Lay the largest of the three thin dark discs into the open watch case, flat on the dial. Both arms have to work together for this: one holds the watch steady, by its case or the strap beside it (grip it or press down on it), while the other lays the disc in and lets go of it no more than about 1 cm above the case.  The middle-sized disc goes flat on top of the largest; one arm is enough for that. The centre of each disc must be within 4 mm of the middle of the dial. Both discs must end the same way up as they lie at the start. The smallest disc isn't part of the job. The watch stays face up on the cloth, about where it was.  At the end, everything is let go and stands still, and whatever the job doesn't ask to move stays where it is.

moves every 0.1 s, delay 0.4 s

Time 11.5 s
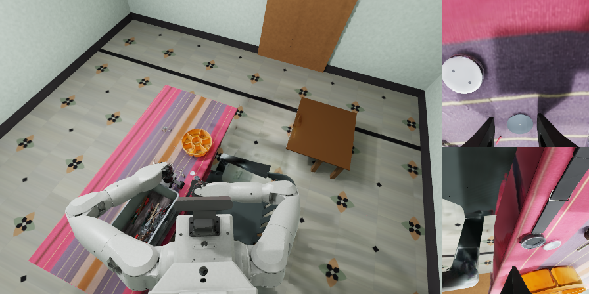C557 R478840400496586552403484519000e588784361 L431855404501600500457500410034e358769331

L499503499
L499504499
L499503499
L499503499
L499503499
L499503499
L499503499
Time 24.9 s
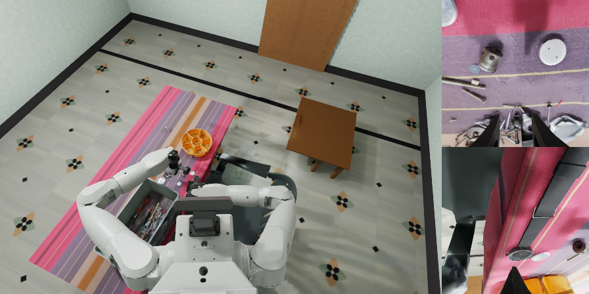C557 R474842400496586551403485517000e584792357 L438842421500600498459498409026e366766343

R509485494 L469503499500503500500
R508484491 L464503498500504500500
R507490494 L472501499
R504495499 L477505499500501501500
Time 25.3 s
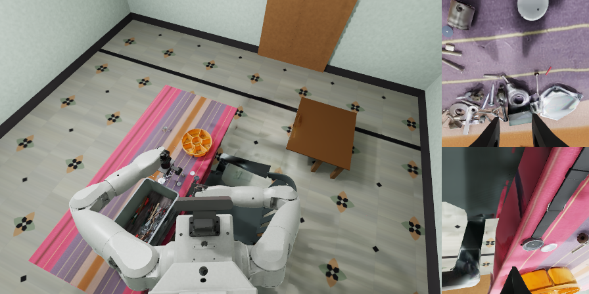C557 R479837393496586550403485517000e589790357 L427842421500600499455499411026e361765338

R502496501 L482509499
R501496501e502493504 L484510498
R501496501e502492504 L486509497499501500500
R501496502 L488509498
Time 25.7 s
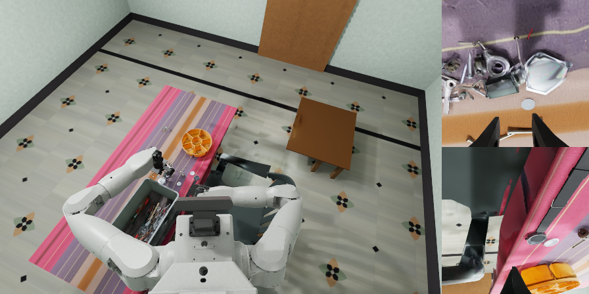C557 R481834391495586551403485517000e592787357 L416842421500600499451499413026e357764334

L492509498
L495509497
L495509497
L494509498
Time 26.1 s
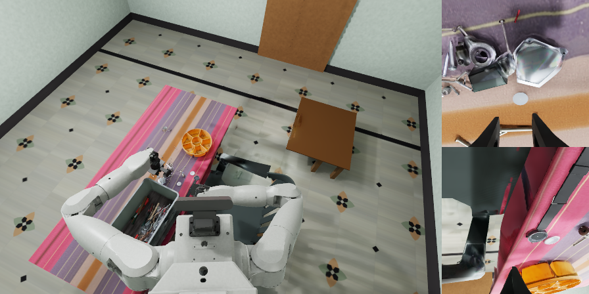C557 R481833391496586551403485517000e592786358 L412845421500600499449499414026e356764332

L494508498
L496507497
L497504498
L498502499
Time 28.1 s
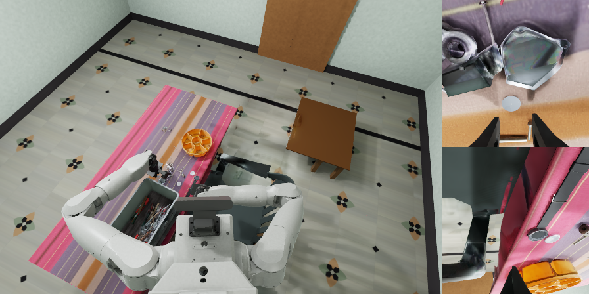C557 R481833391496586551403485517000e592785358 L409852420500600499449499414026e356766331

L501507500
L502506500
L502504500
L503503500
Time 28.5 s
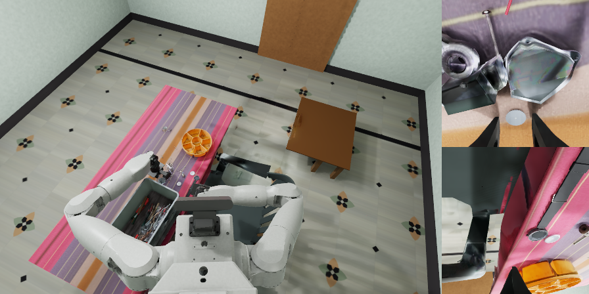C557 R481833391496586551403485517000e592785358 L410854421500600499449499414026e357767332

L502503500
L502503501
L503503501
L502503500
L502503500
L502503500
L502503500
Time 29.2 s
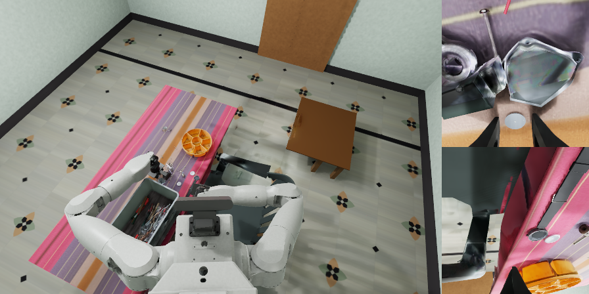C557 R481833391496586551403485517000e592785358 L410855420500600499449499414026e358767332

L502503501
L502503501
L502503500
L502503500
L502503501501500499487
L502503501501500499487
L501503498500500500493
L500503496
L500491497
L500478497
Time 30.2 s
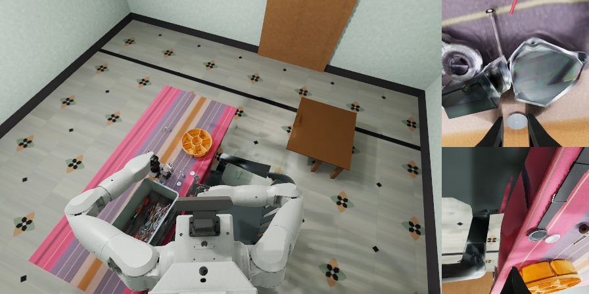C557 R481833391496586551403485517000e592785358 L410855421501600500449500414017e358767332

L499470498
L498466503
L498473507
L499484506
L500492503
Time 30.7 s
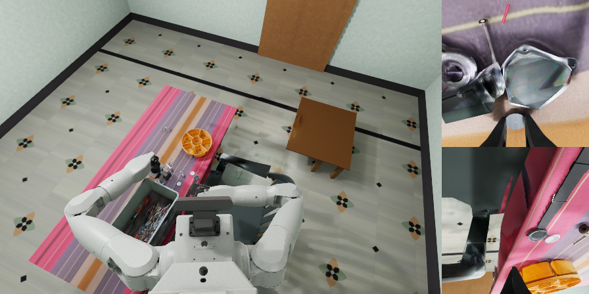C557 R481833391496586551403485517000e592785358 L411853418500600497448498415015e357766332

L500494501
L500495501
L501495501
L500495502
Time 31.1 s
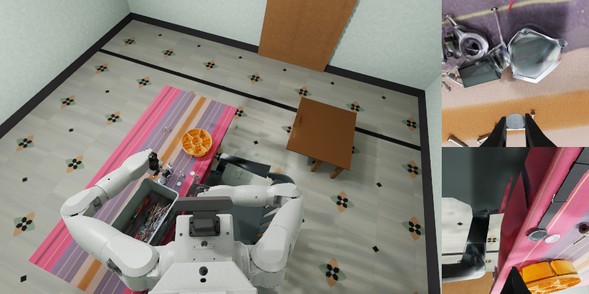C557 R481833391496586551403485517000e592785358 L410846421500600500449500414015e356764331

L499497501
hold
hold
hold
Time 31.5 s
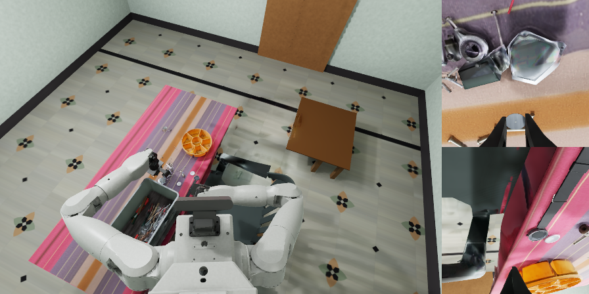C557 R481833391496586551403485517000e592785358 L410846420500600499449499414015e356764331

hold
hold
L515497500500498500500
L530494499500495500500
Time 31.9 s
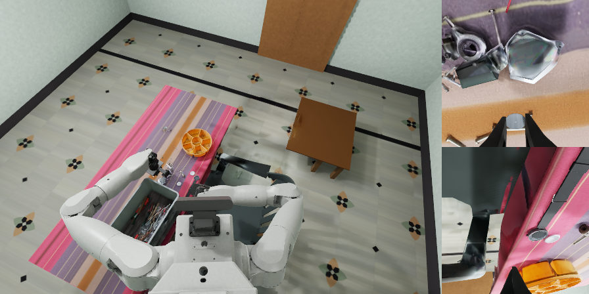C557 R481833391496586551403485517000e592785358 L410846420500600499449499414015e356764331

L528495499
L533495500500499499500
L533495499500496500500
L537495500500495500500
L529496500
L531497500501498499500
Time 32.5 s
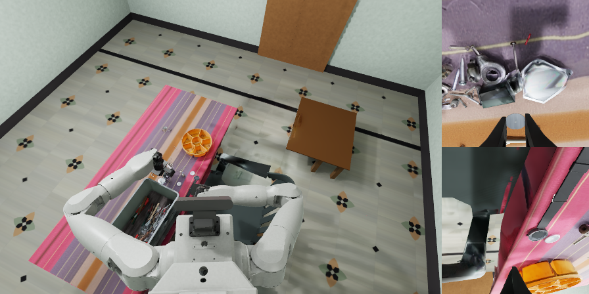C557 R481833391496586551403485517000e592785358 L418845419500600499453499412015e358765334

L533498500501495500500
L537498499500495500500e519513513
L531499499e516512510
L532501499500498499500
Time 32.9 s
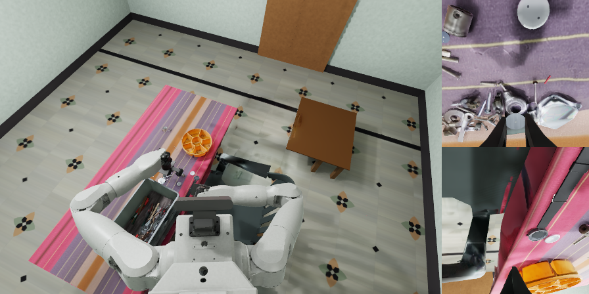C557 R481833391496586551403485517000e592785358 L431843419500600499459499409015e363767339

L532505496499496500500
L537504496500495500500
L530502498
L529502498500498500500
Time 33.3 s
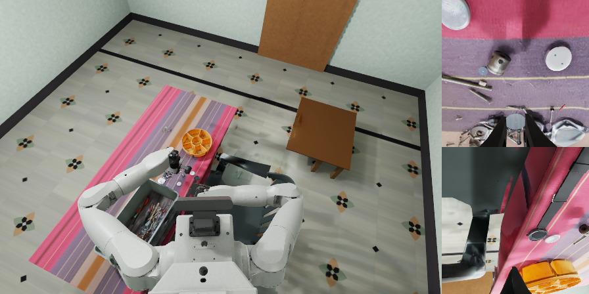C557 R481833391496586551403485517000e592785358 L442841420501600500465500406015e368770343

L531503498499495501500
L537503498500495501500
L530502498
L524506497500499500500
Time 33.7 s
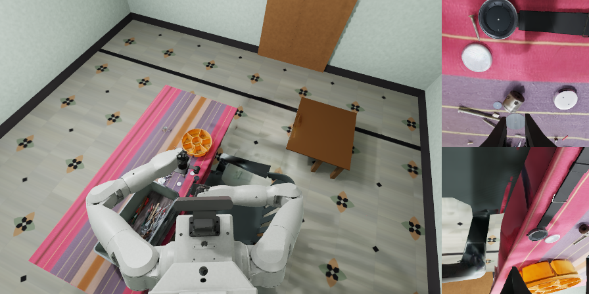C557 R481833391496586551403485517000e592785358 L454841420501600500470500405015e375773348

L518511498500497500500
L516513498
L512516495
L506516496
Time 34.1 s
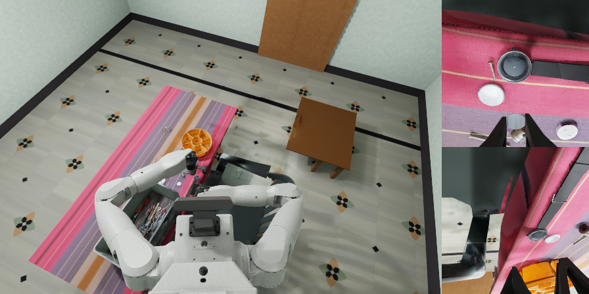C557 R481833391496586551403485517000e592785358 L467841419501600500476500403015e382776353

L502515498
L500513499
L501510499
L502509499
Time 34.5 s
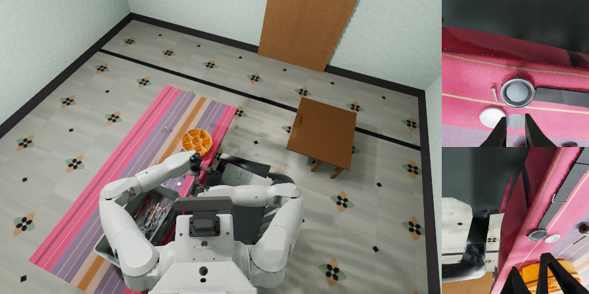C557 R481833391496586551403485517000e592785358 L471845418501600499477500403015e385778354

L501510499
L500511499
L500510499
L500506499e503508497
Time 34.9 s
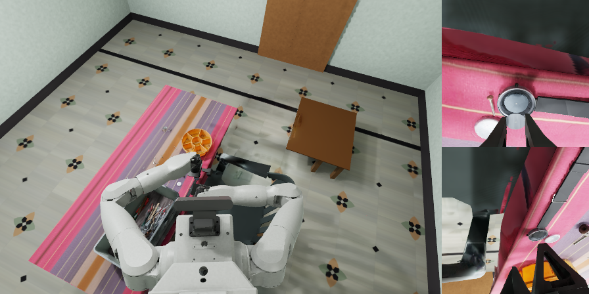C557 R481833391496586551403485517000e592785358 L471849418501600499478499402015e386780353

L501503499e503507497
L501503498
L501502499
L501502499
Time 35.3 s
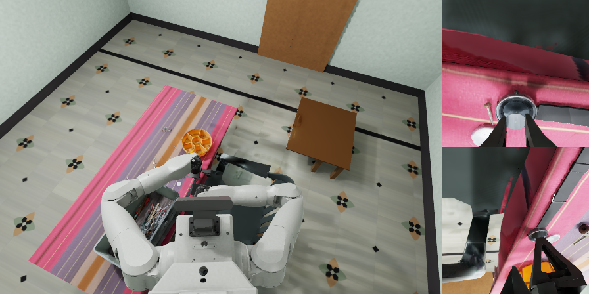C557 R481833391496586551403485517000e592785358 L471852418501600499478500402015e387781353

L501501500
hold
hold
hold
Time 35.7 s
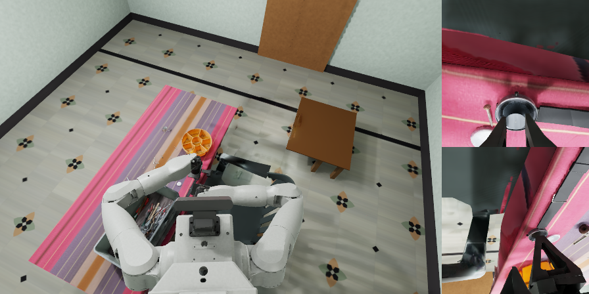C557 R481833391496586551403485517000e592785358 L471852418501600500478500402015e387782352

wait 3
L500500500500499500506
L500500500500499500506
L500489500500500500505
L500478501
L494468503
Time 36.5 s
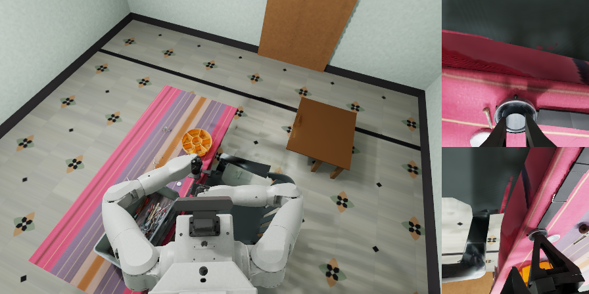C557 R481833391496586551403485517000e592785358 L472853418501600499478500403016e387782352

L488459507
L483465508501499500505
L482474508501498500505
L490487503
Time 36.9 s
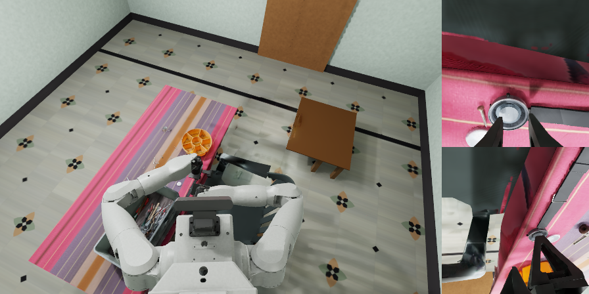C557 R481833391496586551403485517000e592785358 L472848416500600498477498403020e386780352

L496496500
hold
L501500498
L501500498
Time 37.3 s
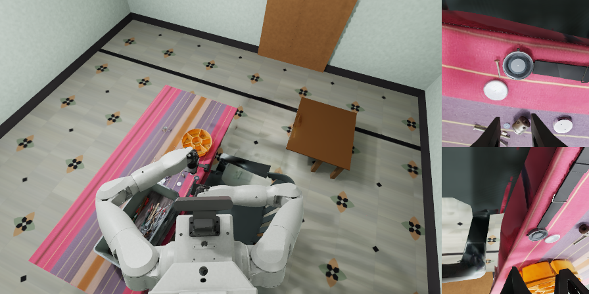C557 R481833391496586551403485517000e592785358 L466837420500600500479500402025e382775353

L501500498
hold
hold
hold
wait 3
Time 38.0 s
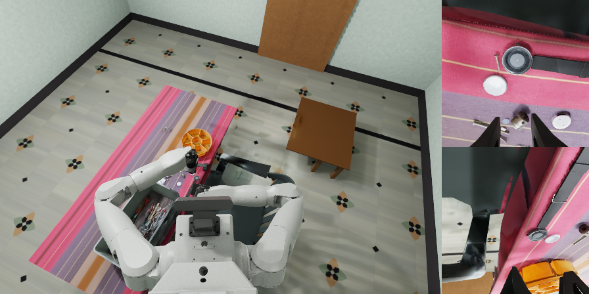C557 R481833391496586551403485517000e592785358 L466836420500600500479500402025e381774353

hold
hold
hold
hold
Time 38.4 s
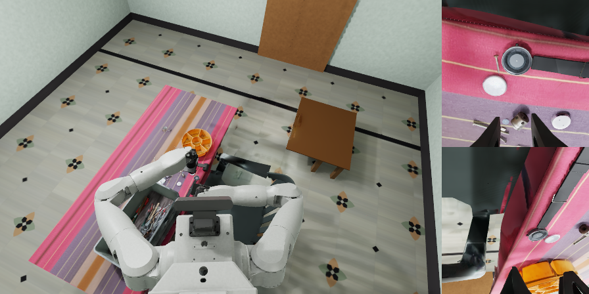C557 R481833391496586551403485517000e592785358 L466836420500600500479500402025e381774353

hold
hold
hold
hold
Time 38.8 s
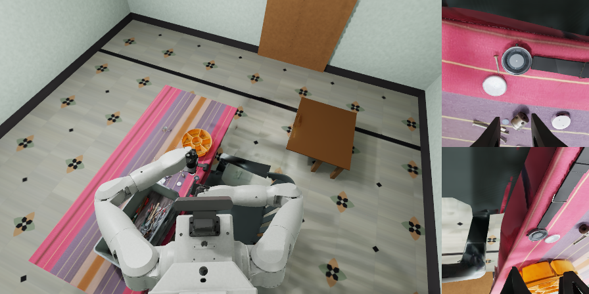C557 R481833391496586551403485517000e592785358 L466836420500600500479500402025e381774353

done
